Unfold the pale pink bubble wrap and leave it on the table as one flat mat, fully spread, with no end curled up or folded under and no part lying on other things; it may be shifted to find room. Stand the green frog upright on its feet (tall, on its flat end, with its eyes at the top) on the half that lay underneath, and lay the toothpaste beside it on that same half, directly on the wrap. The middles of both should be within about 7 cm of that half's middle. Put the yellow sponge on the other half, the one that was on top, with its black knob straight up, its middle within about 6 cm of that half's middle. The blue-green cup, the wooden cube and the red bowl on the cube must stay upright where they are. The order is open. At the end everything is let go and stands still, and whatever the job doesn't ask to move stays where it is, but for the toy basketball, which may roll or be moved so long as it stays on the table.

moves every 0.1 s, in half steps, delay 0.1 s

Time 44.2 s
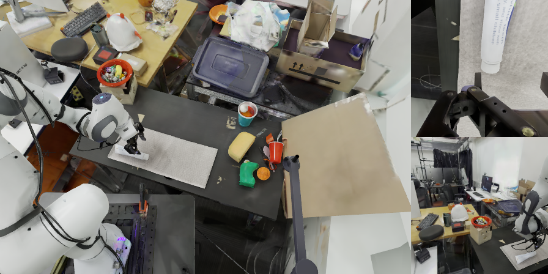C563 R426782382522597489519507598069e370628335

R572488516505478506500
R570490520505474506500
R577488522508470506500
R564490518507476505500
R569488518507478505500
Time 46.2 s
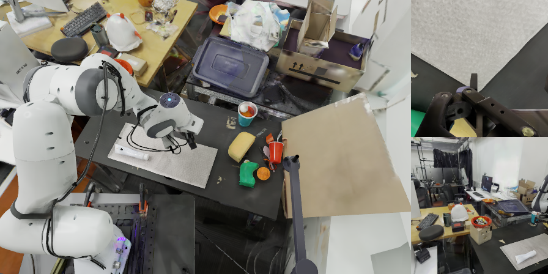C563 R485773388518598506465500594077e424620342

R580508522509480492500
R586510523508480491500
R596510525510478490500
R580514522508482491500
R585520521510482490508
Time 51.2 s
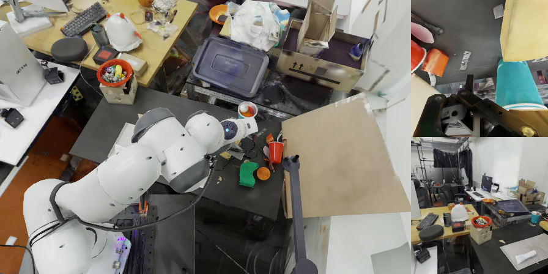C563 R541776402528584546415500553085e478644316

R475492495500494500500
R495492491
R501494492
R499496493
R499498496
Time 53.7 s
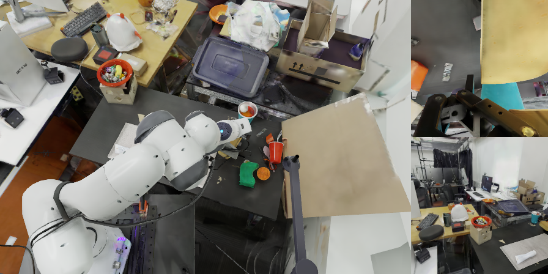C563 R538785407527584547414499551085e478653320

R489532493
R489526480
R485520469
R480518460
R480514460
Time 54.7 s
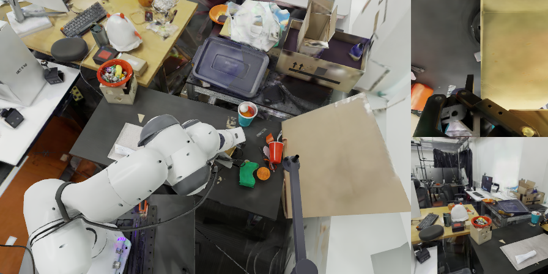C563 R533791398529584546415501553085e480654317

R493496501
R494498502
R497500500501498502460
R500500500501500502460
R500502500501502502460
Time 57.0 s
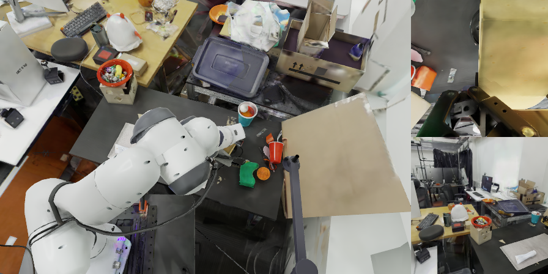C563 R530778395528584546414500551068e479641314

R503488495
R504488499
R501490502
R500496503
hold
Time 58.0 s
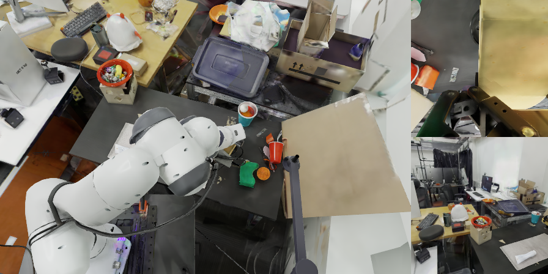C563 R530776394528584546414500552068e479639313

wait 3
R494504505500510513490
R486508509497520525490
R481506515498530535490
R482500520498534538490
R482496522497538541490
R482496522496538542490
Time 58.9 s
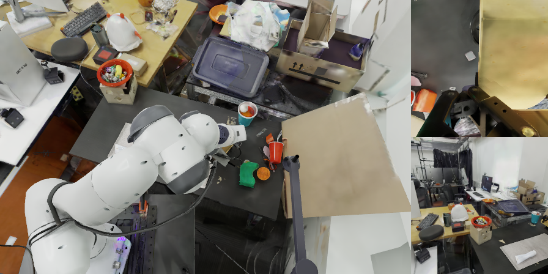C563 R526779395518589542423486562068e478638314

R484498518494538541490
R487500516492538540490
R489502512492540540490
R489504512492540540490
R492506512490540539490
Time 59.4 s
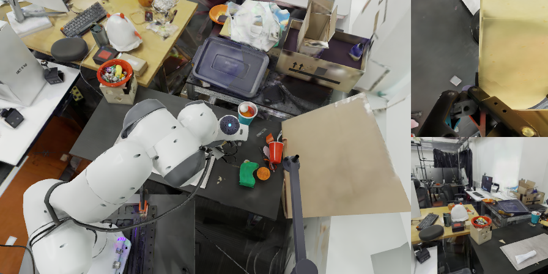C563 R520779398500593538444468577068e475635317

R492506512490540539490
R492508512490540539490
R492510512490540539490
R492514512489540540490
R493518511489540540490
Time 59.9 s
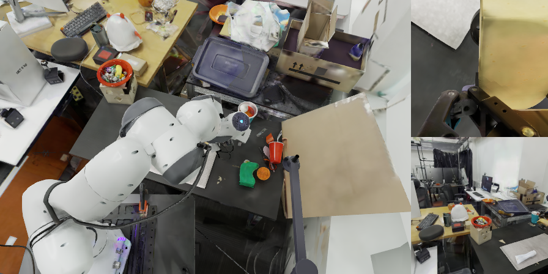C563 R515779400482591537473460587068e474636318

R495524512489540540490
R493526514489540540490
R493528514490540542490
R495528512490540542490
R496528511490540542490
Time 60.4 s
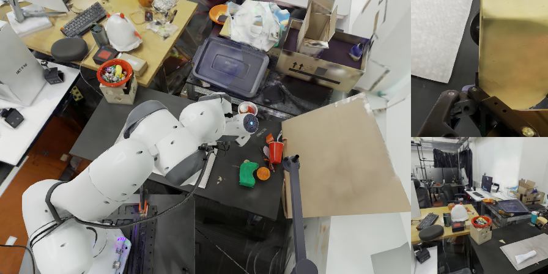C563 R510779403466586539503460592068e476639318

R496528511489540543490
R496528514489540543490
R494528515489542543490
R493528516490542544490
R491528515490542544490
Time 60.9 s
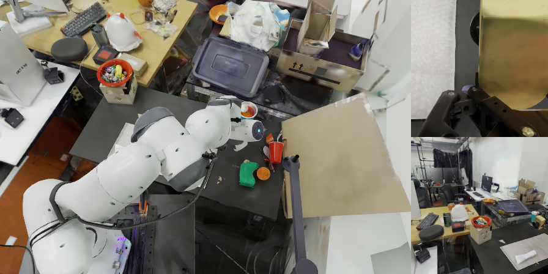C563 R506780405453576545533468589068e478646317

R490528513490540544490
R490528513488540546490
R490528513488540546490
R490530513488540546490
R492542512489534540490
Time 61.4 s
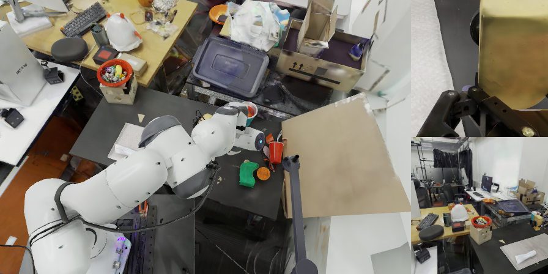C563 R502781409444563554558484579068e481653315

R494552508490528532490
R497556505489522524490
R500552503491516518490
R501548502492512512490
R506542501492508509490
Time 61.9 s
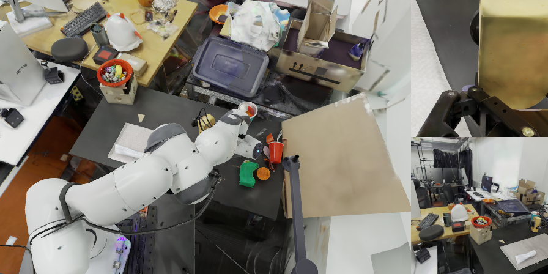C563 R499786410442555560570495572068e482660314

R507542499492506506490
R507542496491506505490
R506544495491506505490
R503544495490504503490
R503540495490504503490
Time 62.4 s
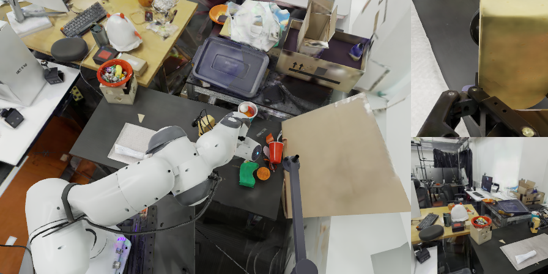C563 R499788411442554561571496570068e482664314

R503536495490504503490
R503532495490504503490
R504530492490502503490
R504528492490502503490
R504528492490502503490
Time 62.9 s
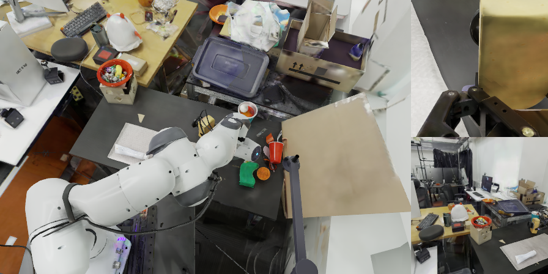C563 R499790412442553562571496570068e482665314

R501528492491502502490
R500522490492500499490
R501516492493498498490
R501510492495498497490
R501508492
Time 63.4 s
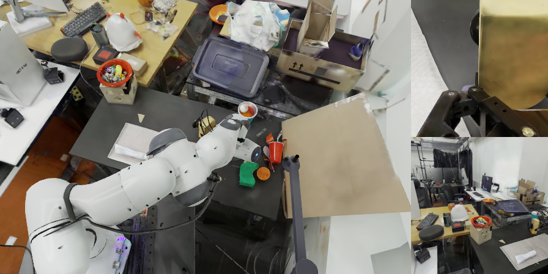C563 R499792412442554561573500569068e482668314

R501506492
R501506492
R501506492
R501506492
R501506492
R501506492
R501506492
R501504492
R501504492
R499504493
R499504493
R499504493
R499504493
R499504493
R499506493
R499508493
R499508493
R499508493
R499508493499500498518
R499508493499500498518
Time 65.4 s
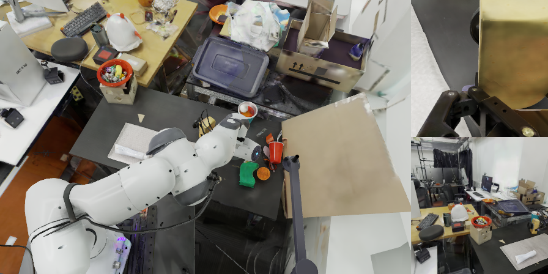C563 R499793411442555561572500569068e481668315

R498508494499500498518
R499504498500500500513
R495494509
R497488515
R498486517
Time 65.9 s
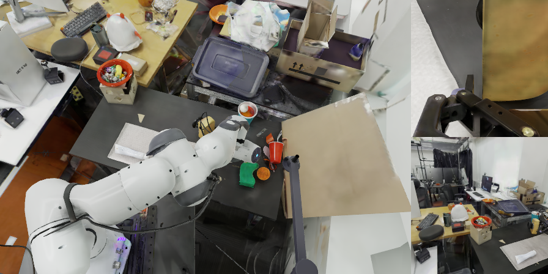C563 R499795409442557559572501570086e481668314

R500486516
R502488512
R505490506
R505494503
R504496499
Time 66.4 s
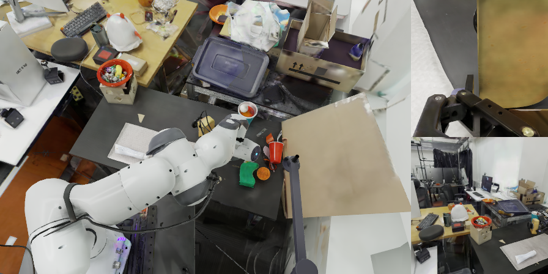C563 R499794410442556560572500570086e481668315

R511486491
R516476482497502497500
R523468474
R523464465493500495500
R523458458491500495500
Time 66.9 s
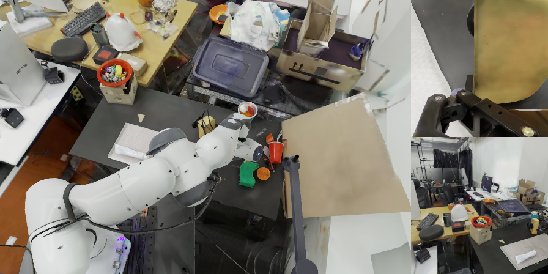C563 R502791410444556560572498569086e482666314

R520456452486498493500
R509428457476498483500
R499400464466498474500
R486374473458498467500
R474360477451496462500
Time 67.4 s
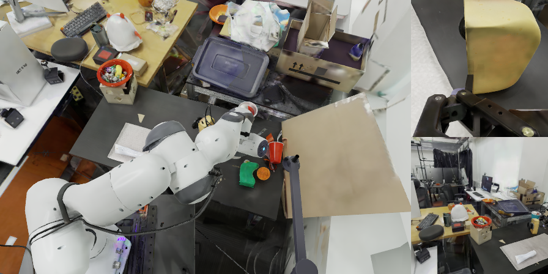C563 R509781407450565557573497568086e481652314

R462380485447498461500
R453408490447500461500
R443450497450502461500
R441480504451502460500
R442502511453502461500
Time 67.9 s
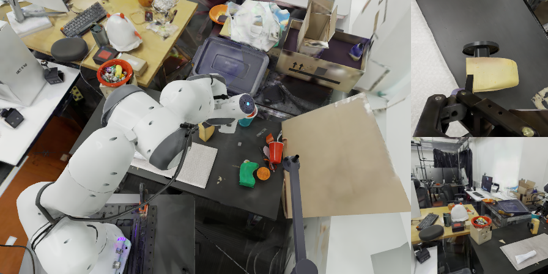C563 R503762412468588535572498570086e464627324

R446508519454502460500
R452512521454502460500
R460514520456502459500
R468520518457502460500
R476530517457502460500
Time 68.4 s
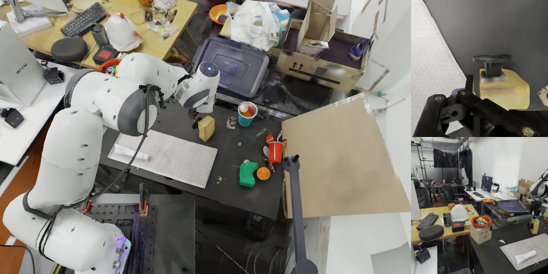C563 R492762418492599509571500570086e443624338

R482544510460502463500
R491548505462502466500
R498548501466502471500
R507536499474502480500
R510528500479502484500
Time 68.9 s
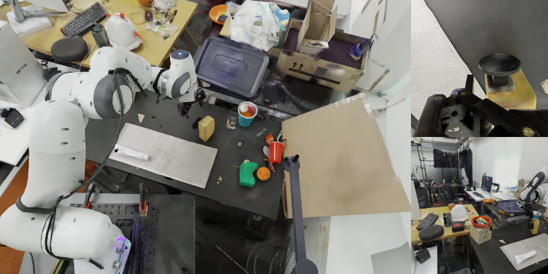C563 R485767420513599489572499570086e427631347

R512522498480500485500
R507520496480500485500
R500522497477500485500
R496524498477500485500
R496522501480500485500
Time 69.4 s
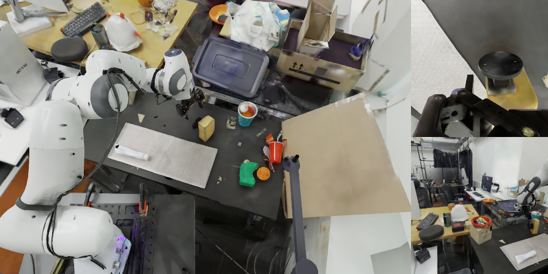C563 R485771420521596480572499569086e423638350

R500518500486500489500
R506512498488500492500
R508508494491500495500
R509504492492500496500
R506504492492500499500
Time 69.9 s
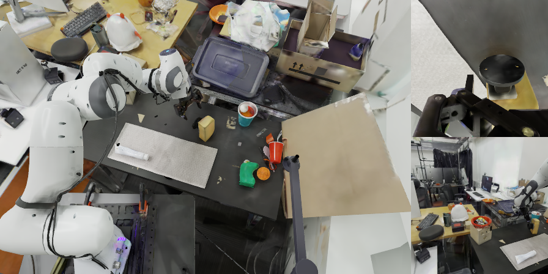C563 R484773421525594476572499569086e420642352

R503504495493500498500
R502504499
R500504500
hold
hold
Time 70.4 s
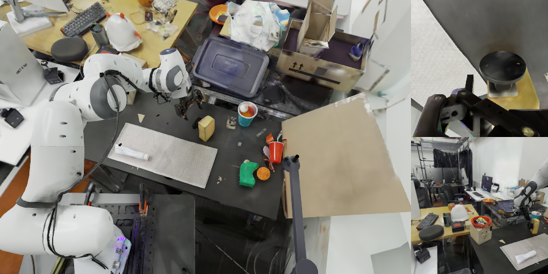C563 R485773420526592473572500569086e421644352

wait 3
R506514492
R516528485
R519538482
R519542485
R516542492
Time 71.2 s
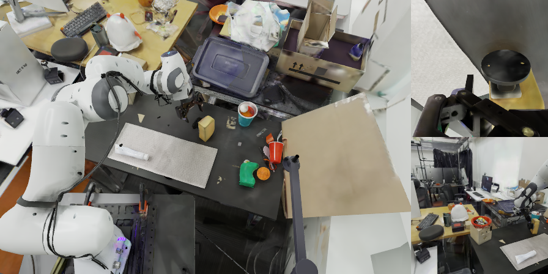C563 R487776418526592471572501569086e421646352

R514540499506498501500
R513538503507498502500
R511538504507498502500
R509540505507498502500
R509540505508498504500
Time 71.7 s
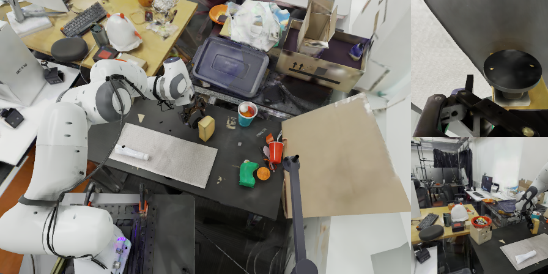C563 R489782415527591469573501569086e422649353

R508542506508498504500
R508540506508498504500
R505536509508500504500
R503532510507500505500
R500526513508500506500
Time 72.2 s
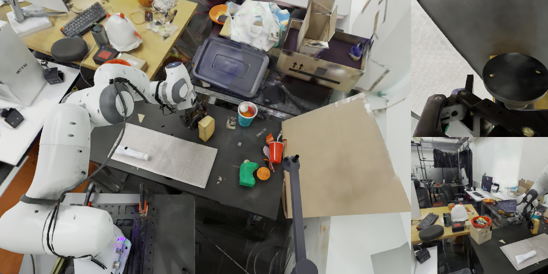C563 R491786413528591469572501569086e423653353

R497520513508500506500
R496516514508500506500
R495512512508500506500
R493512514508500506460
R492512512508500506460
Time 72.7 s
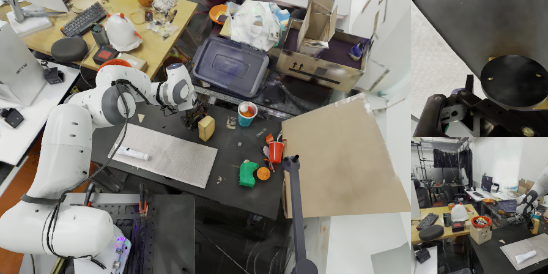C563 R492788413528591470572501569085e424655353

R495510509507500505460
R497508505505500503460
R497504503503500503460
R498504501501498502460
R497502500501498502460
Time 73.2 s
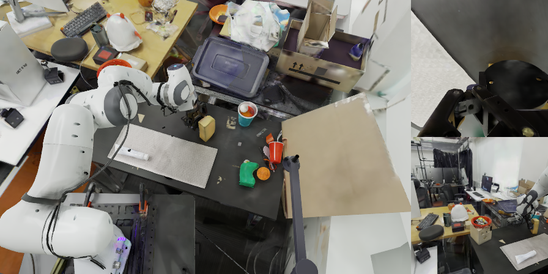C563 R491789415526592472573500569060e425655353

R497502500500498500460
hold
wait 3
R494472489
R492444481
R488416473
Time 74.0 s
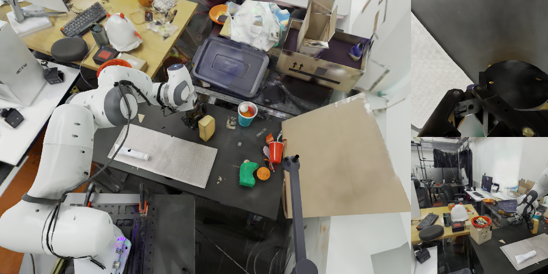C563 R491789415526593473572500569060e425654353

R485392466
R489404468
R492426471
R496452473
R501470476
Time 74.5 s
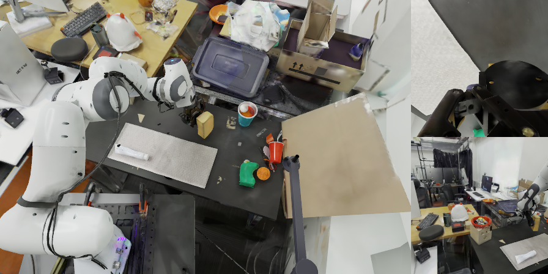C563 R489778414526593474572500570060e422644352

R502480480
R503488487
R502494496
R504498502
R504500505
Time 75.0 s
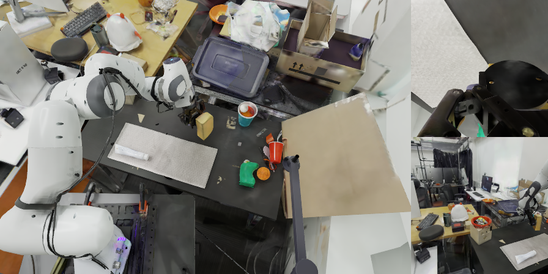C563 R488775410525593472572501569060e421640351

R507500505
R507500505
R504500505
R502502506
R502502506
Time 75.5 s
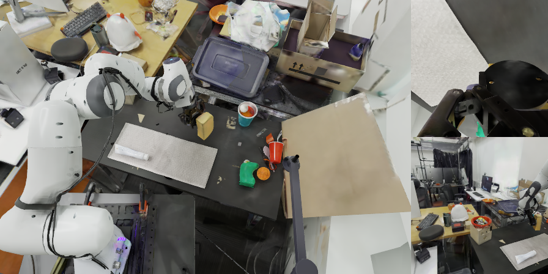C563 R489775410526592472572501570060e421640351

R502502506
R502502506
R501502504
R501504502
R501504502
R502504499
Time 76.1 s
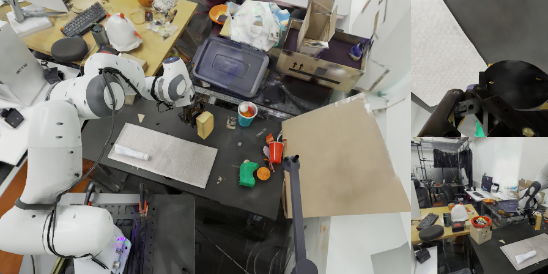C563 R489775411526593473572500570060e421639351

R502504499
R496504488509498514490
R488502476517494527490
R479500465523490541490
R469490453528488550490
R463478448530488553490
R455470449533486553490
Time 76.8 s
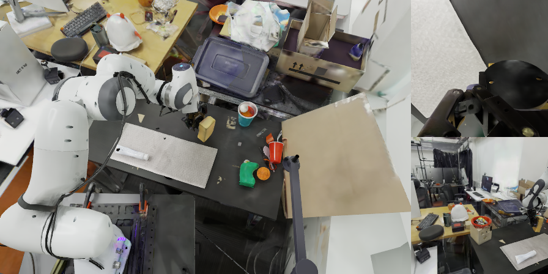C563 R490778408513598482568505573060e430636348

R451468450533486553490
R450468448532486552490
R450472448532486549490
R453474448531486547490
R454476450532486546490
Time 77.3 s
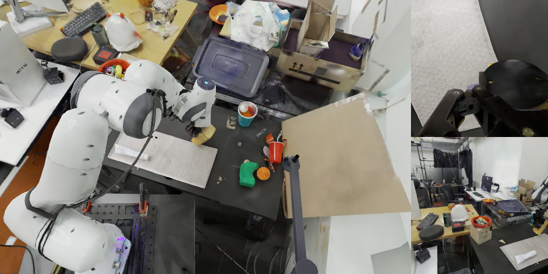C563 R485776400482598500560511579060e449626336

R454478450531486547490
R453476448531486550490
R451476450531486550490
R454476453531486550490
R453482456531486550490
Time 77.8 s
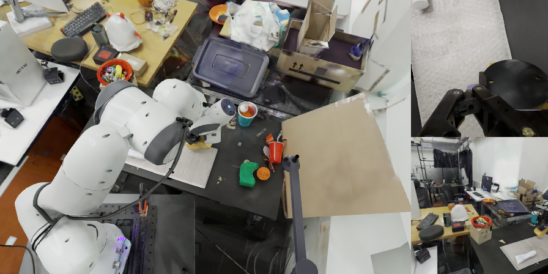C563 R481773391455588514549512586060e464625323

R454488460531488550490
R455490467531488550490
R460492473533488550490
R463492476533490550490
R467494478533490550490
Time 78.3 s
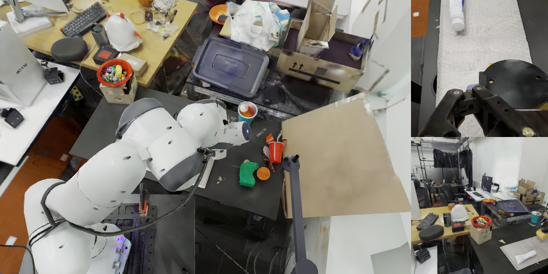C563 R476771381430568521537510592060e476630312

R468496480532492552490
R469512478533492550490
R470530476532492549490
R476530486523494535490
R481542495516496523490
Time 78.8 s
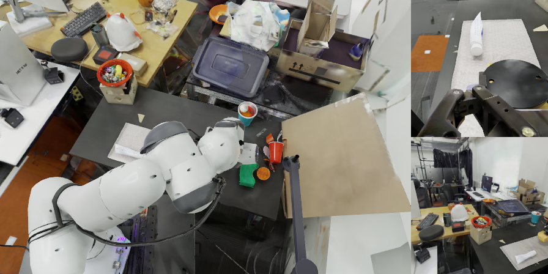C563 R472771374413542526530503595060e484644305

R484542503509496514490
R487536506506494508490
R488530504505494506490
R490520503504494505490
R488516502503496503490
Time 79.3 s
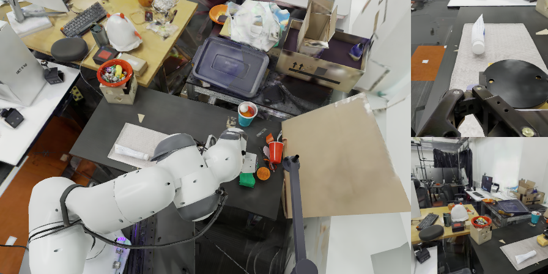C563 R471779373410534528530501596060e487656303

R487516500
R486518499
R486518499
R487520497
R487522497
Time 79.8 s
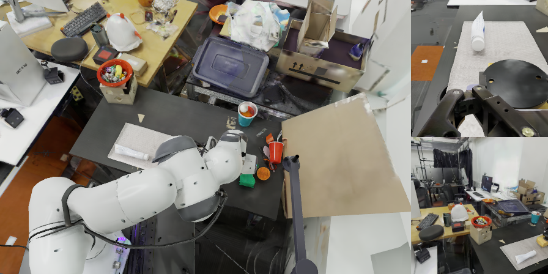C563 R471781373410534528530501595060e487659303

R487518497
R487512497
R487508497
R487504497
R487504497501494502525
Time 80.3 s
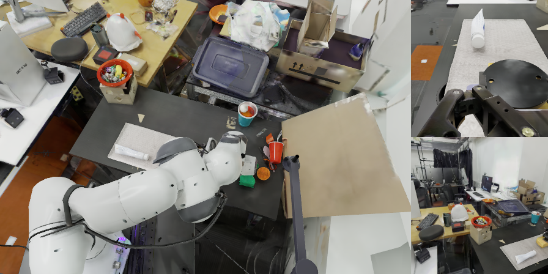C563 R470783373410533528530500595060e487661304

R487504497501494502525
R487504497500496503525
R492504496500496503520
R496504495498498501511
R500502497
